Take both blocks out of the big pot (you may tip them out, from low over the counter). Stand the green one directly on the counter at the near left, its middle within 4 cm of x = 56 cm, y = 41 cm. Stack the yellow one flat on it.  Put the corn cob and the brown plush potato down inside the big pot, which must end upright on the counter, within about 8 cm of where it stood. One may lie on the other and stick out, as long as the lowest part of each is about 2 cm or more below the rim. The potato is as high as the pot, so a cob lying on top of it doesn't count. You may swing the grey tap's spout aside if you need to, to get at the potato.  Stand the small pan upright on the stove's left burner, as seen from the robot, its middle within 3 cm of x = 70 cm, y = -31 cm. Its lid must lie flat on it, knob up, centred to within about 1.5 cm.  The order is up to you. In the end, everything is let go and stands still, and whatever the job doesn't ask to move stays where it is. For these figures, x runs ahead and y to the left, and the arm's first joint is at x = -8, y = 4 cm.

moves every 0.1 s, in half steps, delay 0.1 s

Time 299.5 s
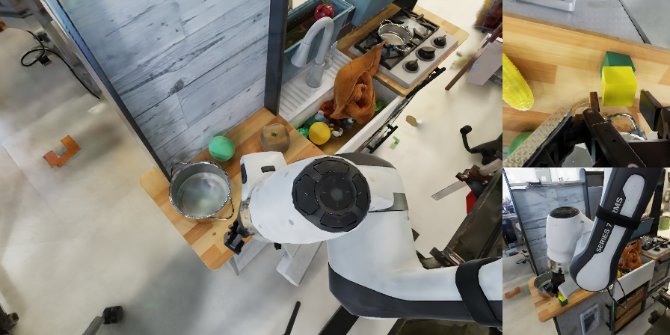C563 R491642293472594518445500416046e586504260

R493500503
R496498501
hold
hold
hold
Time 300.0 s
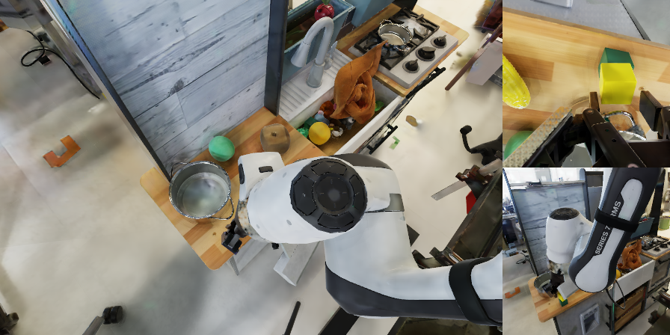C563 R490643293471594519446500416046e586505260

R502484500
R502470500
R509442510500498500510
R515418517500494500510
R541428558502482502508
R570448591501470504500
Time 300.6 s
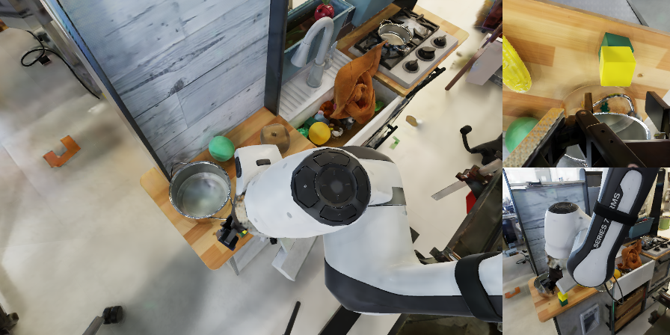C563 R488636296468593520449501414056e589503264

R590476614501460506500
R597498622501456508500
R581512597498462510500
R556520566498470510500
R525526522497480508500
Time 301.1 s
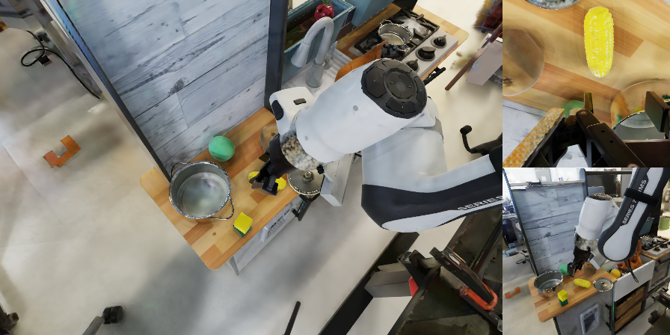C563 R504636321461591515469502405056e599501281

R504530490497488506500
R488520478497492504500
R483508479498494502500
R484498487
R487492494
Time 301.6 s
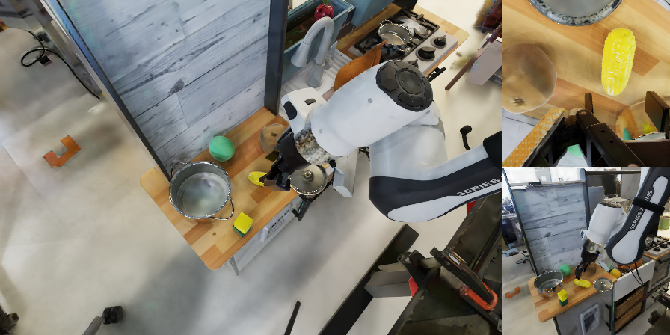C563 R505641321459590512473500404056e602505286

R492492497
R495494495
R497496495
hold
hold
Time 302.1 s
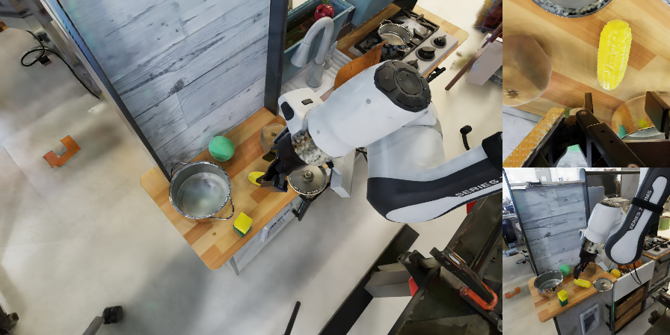C563 R504640320458590511475500403056e602505286

R504500503
R504500501
hold
hold
hold
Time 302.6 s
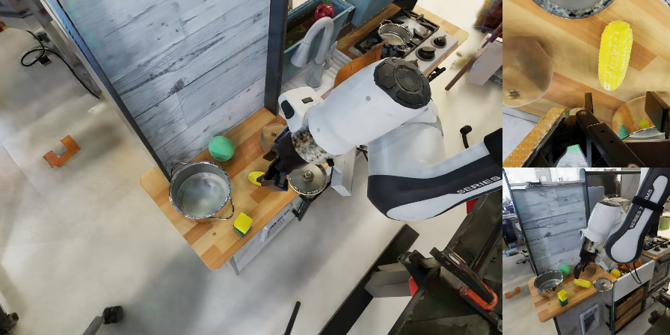C563 R504640320458590511475500403056e603505287

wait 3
R500514500
R498528502
R496544501
R493554505
R491554507
R491552507
R491542507
